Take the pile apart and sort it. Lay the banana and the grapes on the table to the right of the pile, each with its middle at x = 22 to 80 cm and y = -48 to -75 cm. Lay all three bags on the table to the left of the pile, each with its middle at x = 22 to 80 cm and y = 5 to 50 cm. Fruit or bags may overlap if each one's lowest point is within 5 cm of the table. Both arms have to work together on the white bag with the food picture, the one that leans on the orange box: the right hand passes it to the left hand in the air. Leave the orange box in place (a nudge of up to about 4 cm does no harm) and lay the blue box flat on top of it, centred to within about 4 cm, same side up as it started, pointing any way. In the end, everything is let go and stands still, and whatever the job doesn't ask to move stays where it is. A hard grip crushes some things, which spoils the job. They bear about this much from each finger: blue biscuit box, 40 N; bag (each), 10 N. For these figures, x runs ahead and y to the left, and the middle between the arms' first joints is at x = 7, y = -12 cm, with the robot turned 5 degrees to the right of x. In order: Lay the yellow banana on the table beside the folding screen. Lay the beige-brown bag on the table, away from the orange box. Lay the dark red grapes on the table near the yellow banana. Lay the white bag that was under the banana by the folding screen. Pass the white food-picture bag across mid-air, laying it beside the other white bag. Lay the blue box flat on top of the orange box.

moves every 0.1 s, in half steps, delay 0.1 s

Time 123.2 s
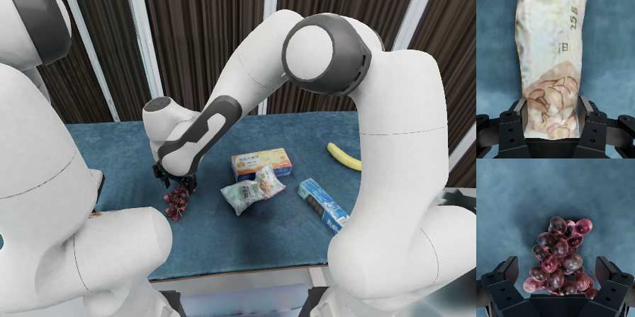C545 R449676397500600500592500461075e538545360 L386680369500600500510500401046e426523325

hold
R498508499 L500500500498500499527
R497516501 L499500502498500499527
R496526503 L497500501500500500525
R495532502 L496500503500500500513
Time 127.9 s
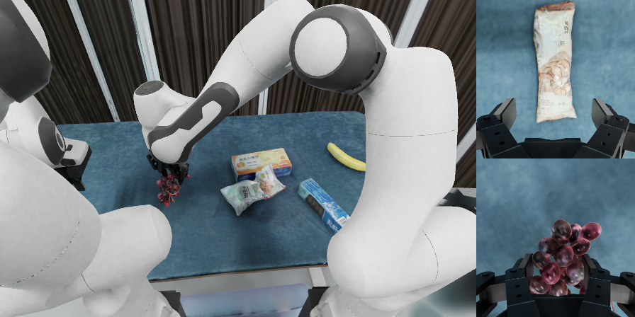C545 R445665398499600502591502459046e539541356 L386655369500600499510499401073e437519294

R523476487495494497490
R522478489496496498490
R518484492
R512492495
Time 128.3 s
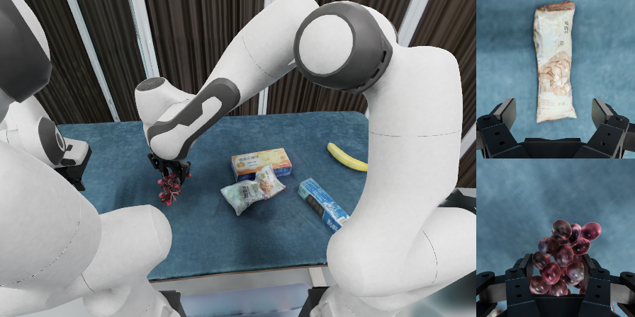C545 R447663397499600500592501461046e540540356 L386655369500600499510499401073e437519294

R505498496
hold
R496504500
R495504502
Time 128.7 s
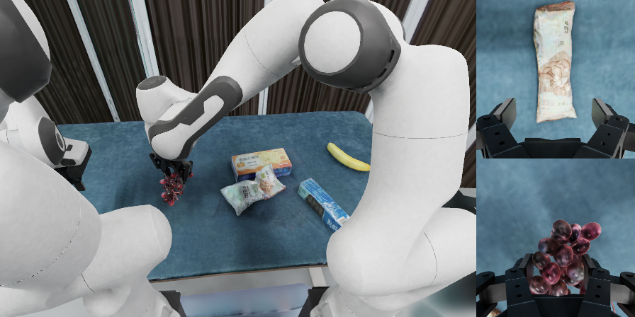C545 R449662396500600500592500461046e541538354 L386655369500600499510499401073e437519294

R494504503
R494504503
R494504503
R494504503
R494504503
R494504503
R510500503500504500490 L508500502503498499512
R526496503500506500490 L518502505503498499512
R555490502500512500490 L533502506503496499511
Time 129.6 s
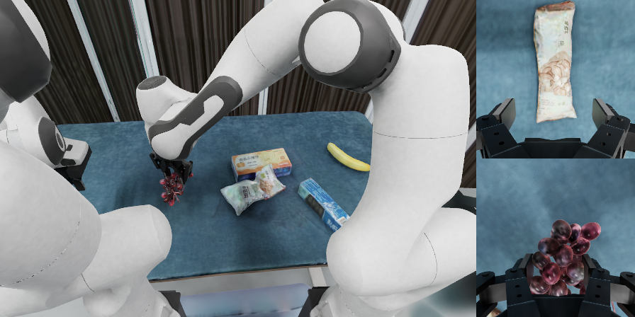C545 R449662396500600500592500461046e542538354 L386655369500600499510499401080e437519294

R583484501502518501490 L549502510501494498500
R596478499503518499490 L552502512
R607470496505518498490 L562500515503494499500
R611466491505518498490 L568498516504492497500
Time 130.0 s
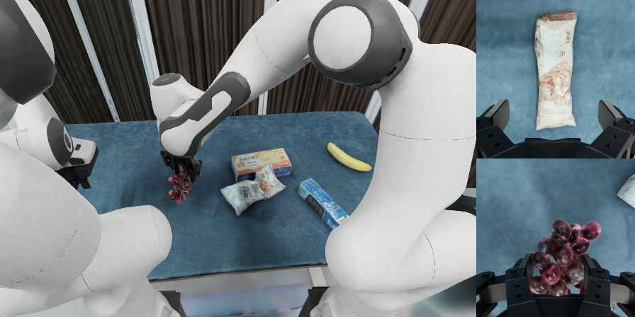C545 R459661398499600497588500452045e546535351 L391656371499600498513498401085e438519294

R613466488505520498490 L576498516505492498500
R591472487506514497490 L561496512505494498500
R592476488507514495490 L564496512506492497500
R594478489506516497490 L568496514505490496500
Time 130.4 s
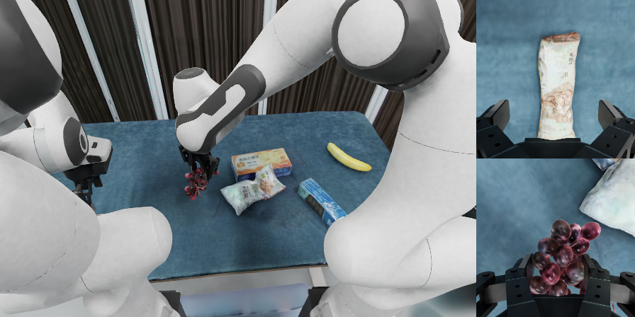C545 R472658398499600497583499444045e551529343 L399656373498600498515498401085e440519293

R603478489506520497490 L576498516506490494500
R585480493508514498490 L564498512506492494500
R591480495509514496490 L566498513506492494500
R593480491508516498490 L569498512505490496500
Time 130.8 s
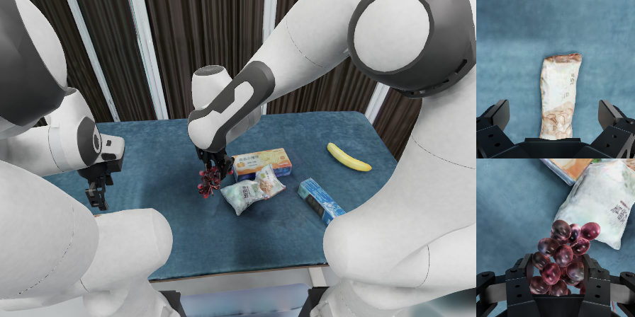C545 R481657398498600497578499438045e553525335 L406657374498600498518498402085e441519292

R605480490506518497490 L577498514505490496500
R588482493507514495490 L564498512505492496500
R593482495508516493490 L566498513506492494500
R596482495507518495490 L569498512504490493500
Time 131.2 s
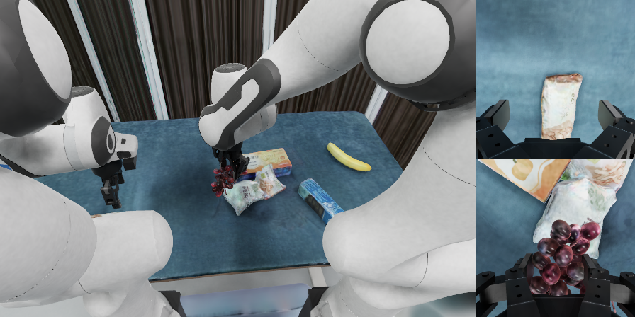C545 R493655398498600496573499431045e553522327 L414657376497600498521499402085e442519292

R607484496507520495490 L575498513504490493500
R590486498507514495490 L562498511503492495500
R592486497507514495490 L565498510505492496500
R593486495507516495490 L567498511503490495500
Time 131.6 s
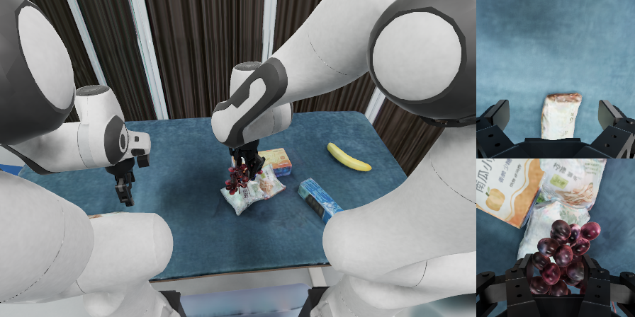C545 R504654398498600497566499425045e553520319 L421657378498600498524499403085e442519292

R605486495506520497490 L576500511503490495500
R587486494506516497490 L562500508503492495500
R591486495507516495490 L563500509503492495500
R594488494507516495490 L565502510503490495500
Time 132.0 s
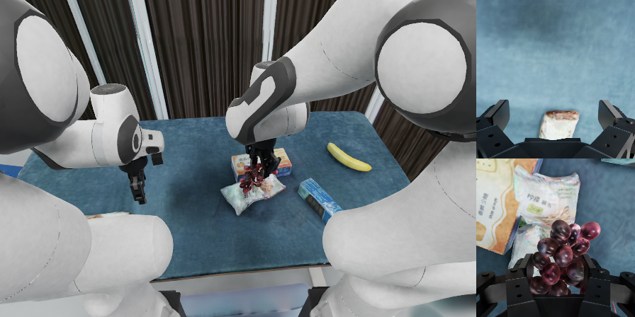C545 R516653398498600497560499420045e554520313 L429657380497600499527500404085e443519292

R604488492505520496490 L575504513503490495500
R585490493505514496490 L562504511501492494500
R588490493505516496490 L564504512501492494500
R591490492505518496490 L565506514501492494500
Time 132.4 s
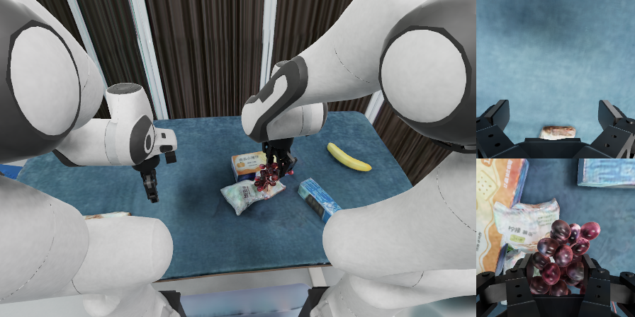C545 R528653398498600498552499415045e554519309 L437657381497600500530501405085e444519292

R600490490504520497490 L574508519501490494500
R582490492504514497490 L561508517499492493500
R586492492504516497490 L566508517498492492500
R587492490505516496490 L568510521498490492500
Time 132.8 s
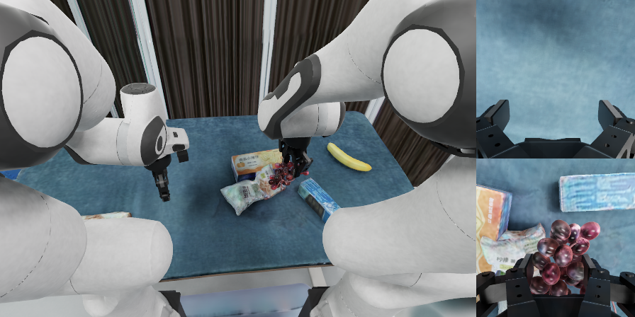C545 R539653398498600498545499411045e555519307 L445657382497600501533502406085e444519293

R599494489505520496490 L576510523497490494500
R580494491505514496490 L565510519497492494500
R584494491505516496490 L568512521497492494500
R589496491505516496490 L571512520498490492500
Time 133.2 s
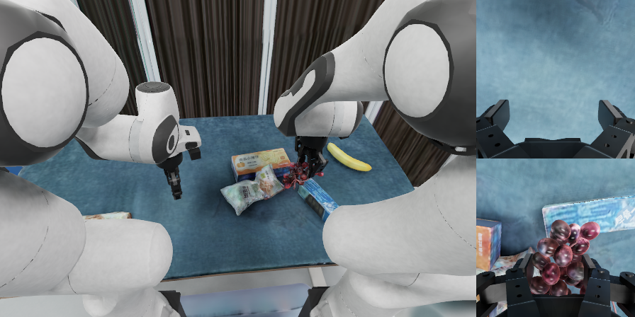C545 R551653398498600498536499407045e556519306 L452657384497600501536502407085e445519295

R600498490503518495490 L579512522498488492500
R583496490503514495490 L568512518497492494500
R587498490503514495490 L569512519497492494500
R591500492502514492490 L571512520497490494500
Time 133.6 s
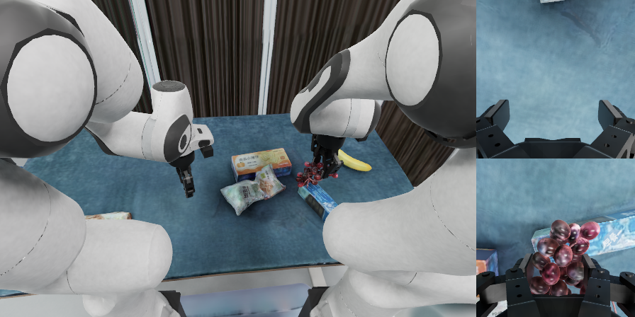C545 R563653398496600499526500403045e557519307 L461658386497600502539503408085e446519299

R602502491502516492490 L579512522498490492500
R583502490502512492490 L566512517497492494500
R584506491501514494490 L568512516495492493500
R586510492501514494490 L570512517495490493500
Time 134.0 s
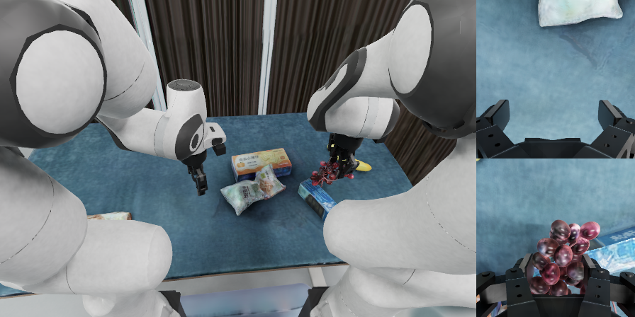C545 R574653398497600500518500402045e558519307 L468658388497600502542503409085e447519302

R597514493500516496490 L578512519497490494500
R578516494500512496490 L567512515497492494500
R582520496497514496490 L568512516497492494500
R584522500497514496490 L568512518496492495500
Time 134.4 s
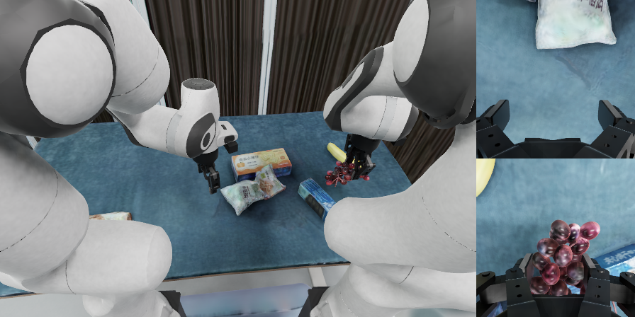C545 R585653397498600501510501401045e560519308 L476659390498600502545503411085e449519306

R594522503497518496490 L575512520496490495500
R576518507496514498490 L561512517496494495500
R579522508496514498490 L563514518495494497500
R584526509496516498490 L563516518496494498500
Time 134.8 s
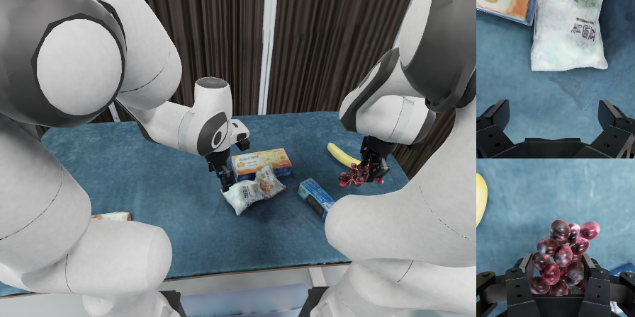C545 R597655396499600501502501400045e563519311 L484659392499600502549502413085e450519311

R596530508496518498490 L571518520496492498500
R578526508496514498490 L560516516496494498500
R570544508496514498490 L557528517496496498500
R565562510496512498490 L552538517496496498500
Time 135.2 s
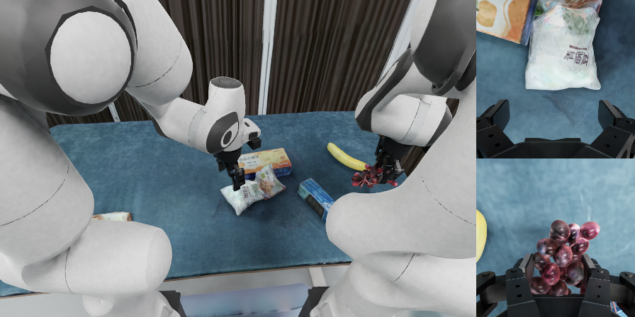C545 R609657396498600501493501400045e569519317 L493660393499600502552502415085e451520317

R565576510497514496490 L554548518496494498500
R551566507496510498490 L544542515495496497500
R536570508496508498490 L537544511496498495500
R522566510496506498490 L526540511
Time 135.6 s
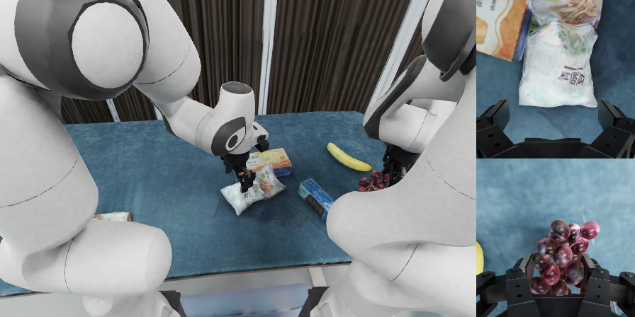C545 R615665396499600501489501401045e575521324 L497664394499600501554502416085e451522323

R515564510 L519538510
R511560508 L515534510
R511552508 L512530511
R511542508 L510526512
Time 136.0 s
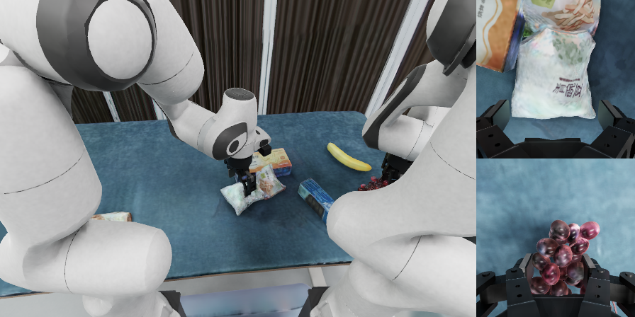C545 R617674396499600501488501401045e581524331 L500669394500600501553501415085e452524329

R511534508 L508522511
R510530507 L506522510
R507528508 L506520510
R507528508 L506520510
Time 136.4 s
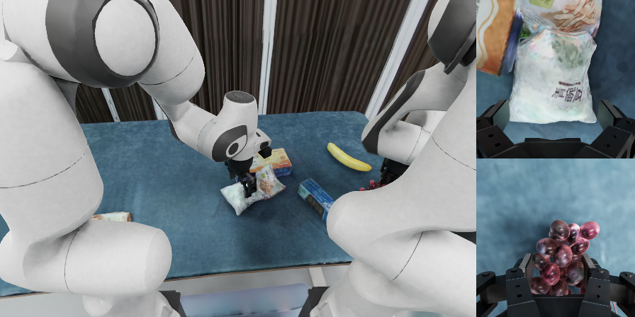C545 R617677396498600501488500401045e584526334 L500671395500600501553500415085e452524331

R505530507 L506522510
R505528507 L506520510
R505522507 L506516510
R504516509 L506514510
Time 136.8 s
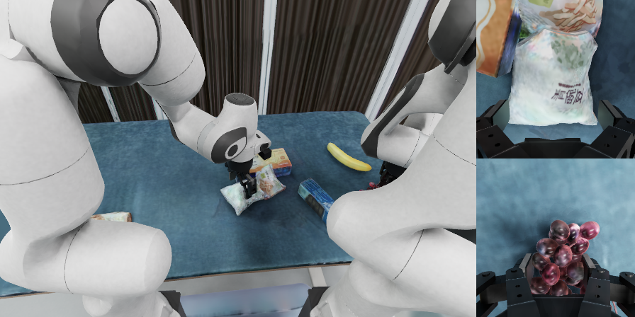C545 R617679396499600501488500401045e585526336 L500672395500600501553500415085e452525332

R504512509 L505512512
R504510509 L505510512
R502510508 L503510511
R502510508 L504510509
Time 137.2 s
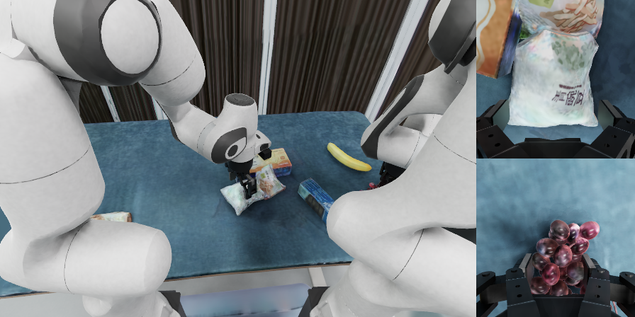C545 R618680397499600500488500401045e586527337 L500672395500600501554500416085e452525333

R500508504 L504508505
R500506504 L504506502
hold
hold
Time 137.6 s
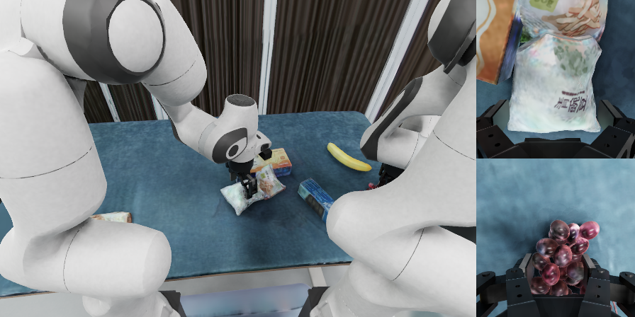C545 R618681397500600500487500401045e587528338 L501674396501600500554500416085e453526335

L497496501
R501496498 L497496501
R499496497 L498496499
R499496497 L498496499
R499496497 L498496499
R499496497 L498496499
R499496497 L498496499
R499496497 L498496499
R499496497500500500536 L496506498501496503500
R499496497500500500536 L496514498
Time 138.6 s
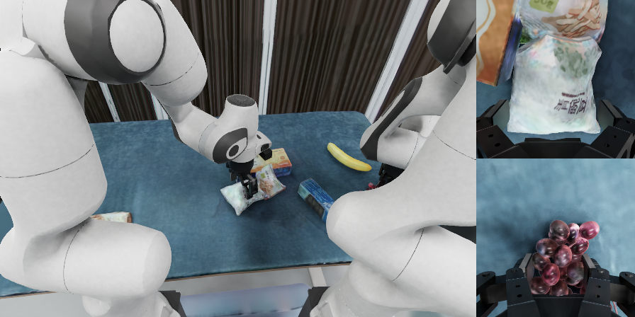C545 R618682398500600500487500401045e587528338 L501674396501600500554500416085e453526335

R499496497500500500536 L496524498
R499496497500500500529 L499532497498496499500
R499482497500500500516 L502538496
R499468497 L503542495
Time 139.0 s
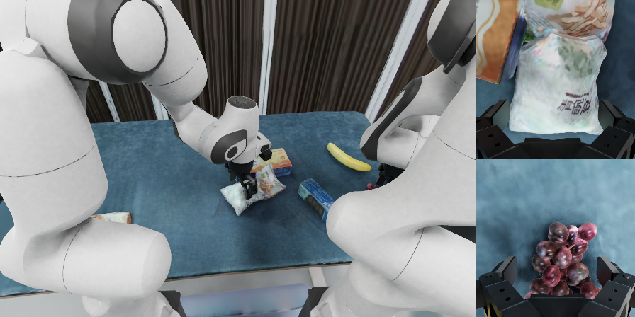C545 R618681398500600500487500401081e586528337 L500676396499600501556501417085e453527337

R499438497 L503536495
R496414495 L505526496
R494412494 L505518498
R491404495 L504512500
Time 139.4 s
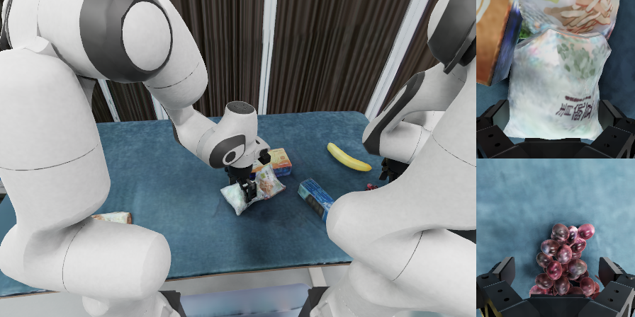C545 R619674398501600500486500401081e582525333 L500679396500600500556500417085e453528339

R489400492 L504510502
R488418489 L504510502
R485430490 L504510502
R485442490 L504508502
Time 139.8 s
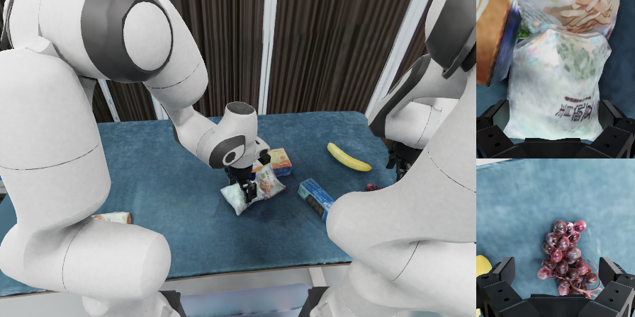C545 R620662399502600500485500401081e576521325 L500679396500600500556500417085e453528340

R484464492502496505500 L504506502500500500487
R484480492502496505500 L502502501500500500487
R483492493502496505500 L502500501500500500488
R481498492499496506500
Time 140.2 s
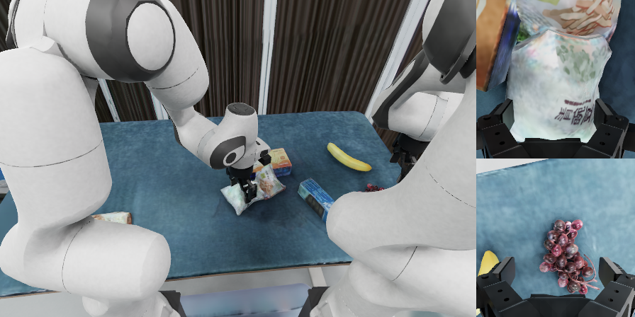C545 R620656398502600500485501401081e573520320 L500680396500600500556500417072e454529341

R481500492499496506500
R483498493499496506500
R487498495
R493496496
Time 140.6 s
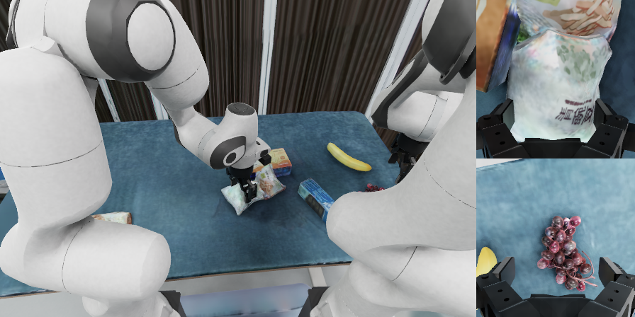C545 R618657398500600499486499401081e572520320 L500680396500600500556500417072e454529341

R497496496
R499496497
R502498496 L499488497
L499476497
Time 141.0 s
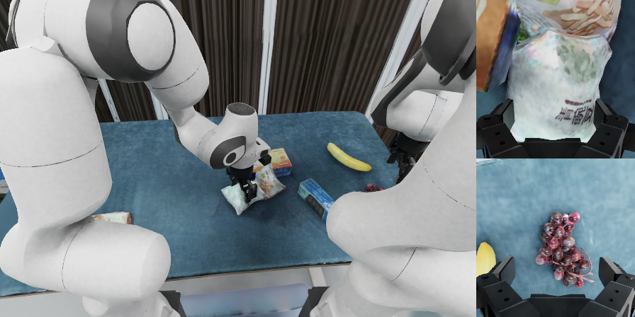C545 R618656398500600500487500401081e572520319 L500680396500600500556500417072e454529341

L499452497
L499430497
R504502500 L497432496
L493424496
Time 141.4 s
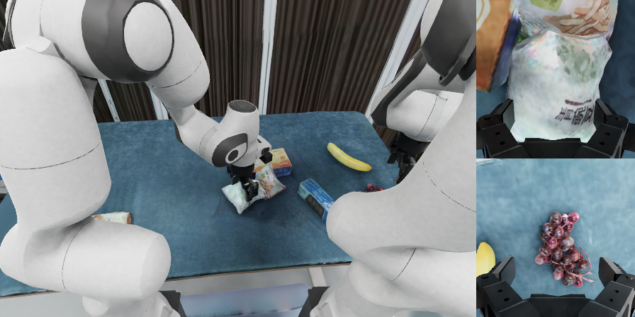C545 R618656397500600500487500401081e572520319 L501677396500600500557500418072e454528339

L489428494
L486434492
L485440490
L486448488
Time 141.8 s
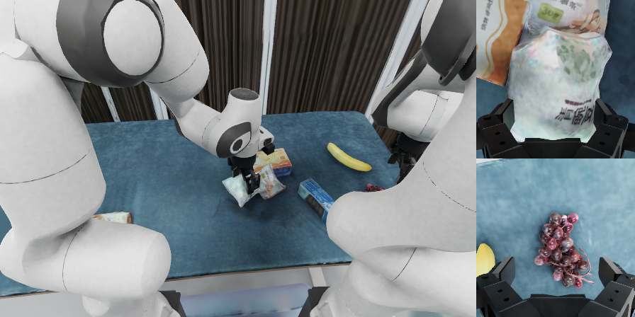C545 R618656397500600500487500401081e572520319 L502668397500600500557501418072e453525332

L487458486
L487464486
L487466486
L487464486
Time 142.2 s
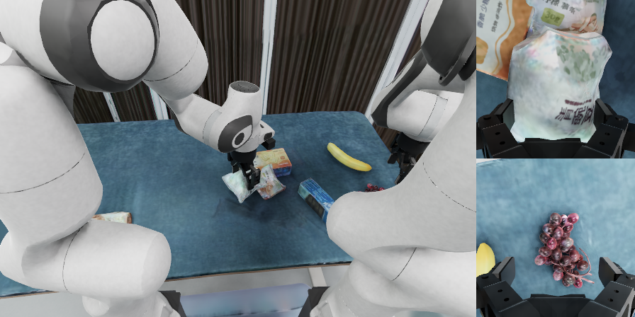C545 R618656397500600500487500401081e572520319 L502665398499600501557501418072e452523328

L487462486
L487466486
L489470487
L489476487
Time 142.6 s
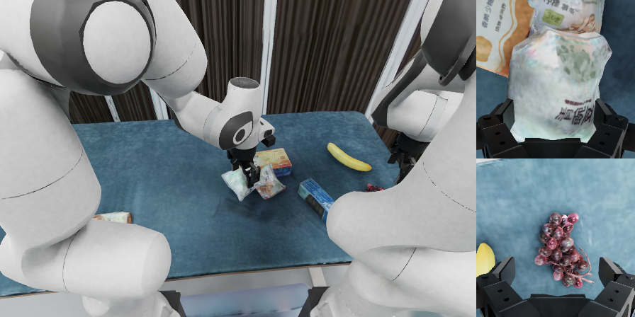C545 R618656397500600500487500401081e572520319 L502662398499600501557501418072e452523326

L490482485
L490484485
L488484484
L489484487
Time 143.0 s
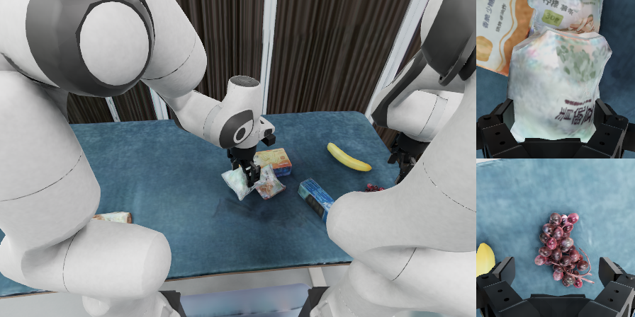C545 R618656397500600500487500401081e572520319 L502661397500600500557500418072e452522324

L489488492
L492494494
L497498496
hold
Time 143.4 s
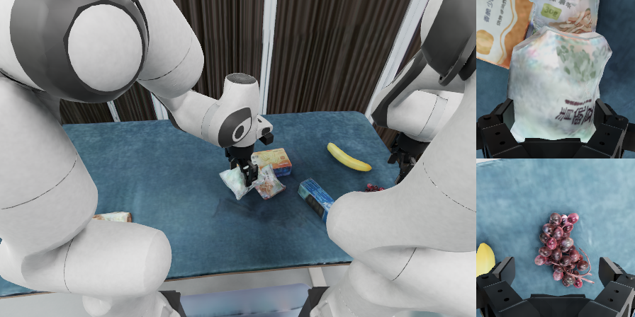C545 R618656397500600500487500401081e572520319 L500659396500600500556500417072e452521321

L504504502
L504504502
L504504502
L504504502
L504504502
L504504502
L504504502
L504504502
L504504502
L504504502
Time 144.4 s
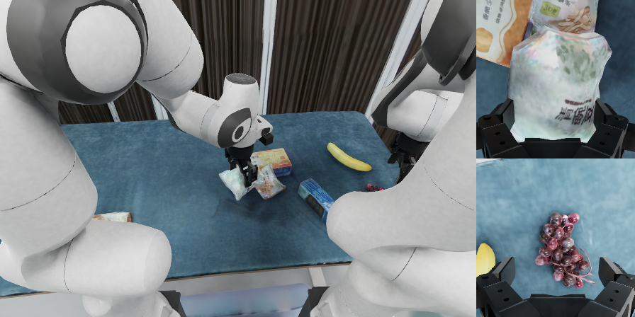C545 R618656397499600499487499401081e572520319 L500659395500600500556500417072e452521321

L504504502
L504502502
L503502504
L504500505
R484500500501504498495 L491500513501502498500
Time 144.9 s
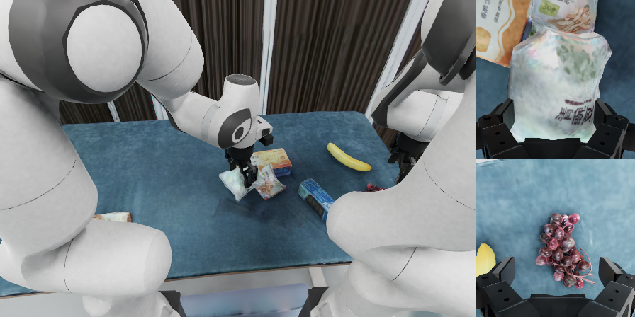C545 R618656397499600500487500401081e572520320 L500660395500600500556500417072e452521321

R469502504501508498495 L477498522500506500500
R440502506500516500495 L452498538500510500500
R415504507500524500500 L430498551500512500500
R407504505500524500500 L427498552500510500500
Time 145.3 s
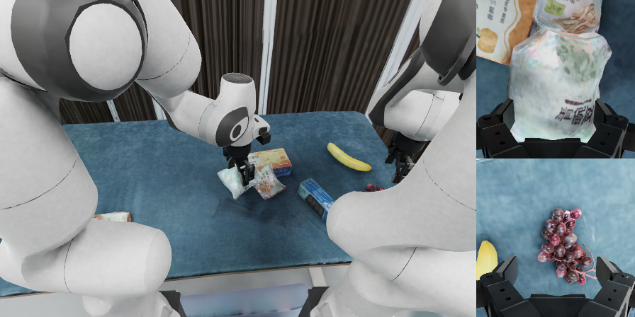C545 R614657399500600499482499402076e571520320 L496660399500600500552500415072e451521322

R398502504503526499500 L422500553500512500500
R394498502503528499500 L423500554500512500500
R392494499503532499500 L422498556499514502500
R389492495503532499500 L419498559499516502500
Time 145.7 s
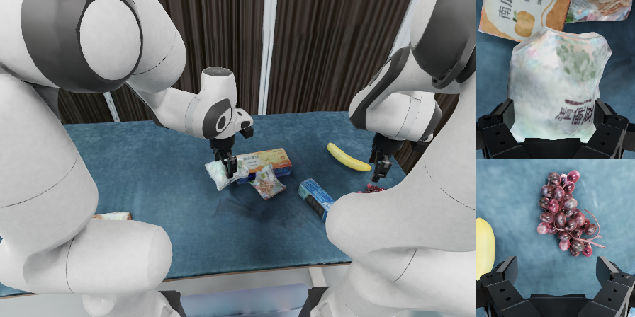C545 R602659402499600499473499404076e569520321 L486660406501600500548500412072e449522324

R390488493504532497500 L416498559499516502500
R393486493504532497500 L414498558498516504500
R394486491502532496500 L412498558498516504500
R396486492502532496500 L412498558498516504500
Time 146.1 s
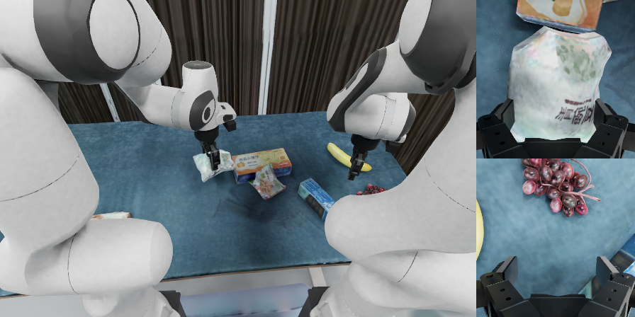C545 R587660404498600499460498408076e566520321 L474659414502600501541500409072e446523328

R396488492502532496500 L412498558497518505500
R398488491504532497500 L411498557497518505500
R398488491504532497500 L411498557497518505500
R401490490504532497500 L410498558499518506500
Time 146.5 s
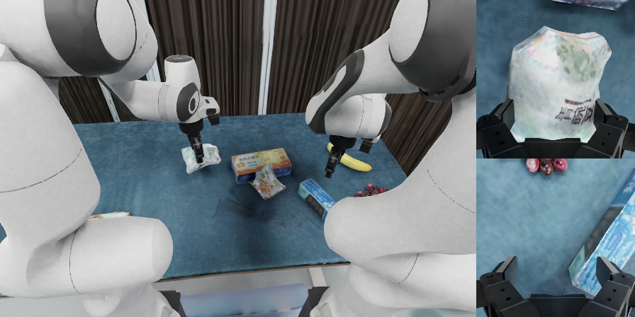C545 R571660406498600499448498415076e563520321 L462659423503600501534500406072e443524332

R403492491502532496500 L409498560499518506500
R402492493502532496500 L409496560498518508500
R403494495502532496500 L407496559498520508500
R402494502501532498500 L407498559498520508500
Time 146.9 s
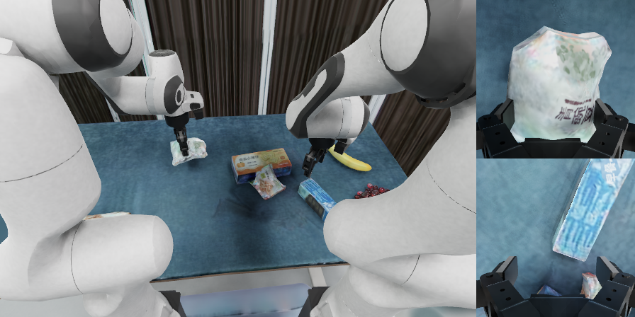C545 R557660406499600499436499423076e560520320 L450659431503600501527500404072e439526337

R400496505501532498500 L407498559496520507500
R400500508501532498500 L407500559496518507500
R400508508498530499500 L411516557496518507500
R400514508498530499500 L416532555498516508500
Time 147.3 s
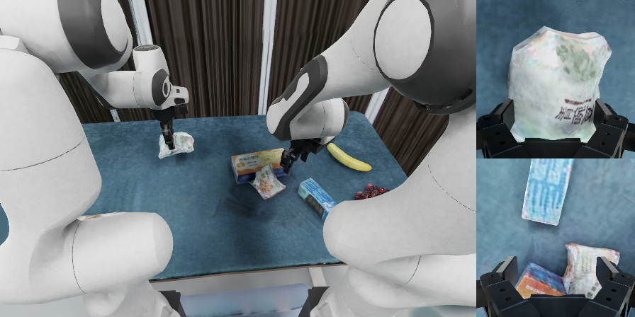C545 R541659408500600501424500435076e558520321 L436660440503600501518500402072e435530343

R402518509498528499500 L422544549498516508500
R431518506498522499500 L444536536498512508500
R445530505497516501500 L461542527499508506500
R462540503497514501500 L473542520501506507500
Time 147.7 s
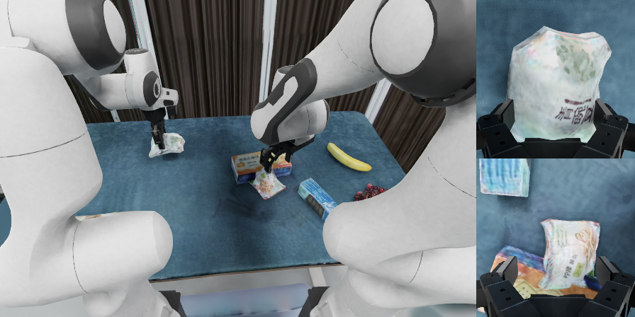C545 R530661409500600501418500443076e559521326 L429666445503600500514499401072e431534350

R468546501498512499500 L478542515501506507500
R469546499498512499500 L480538512501506507500
R471540498498510499500 L478530511501506507500
R478530499498508499500 L480520512501506507500
